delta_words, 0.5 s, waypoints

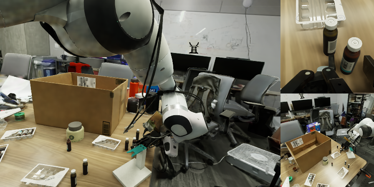R 15 426 584, -73 60 32, 40 0 92, 37. Camera 449, 2 27 96, 100 -9 0

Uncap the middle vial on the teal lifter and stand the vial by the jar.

R right 1 up 1 near 1 tipaway 0 open 1
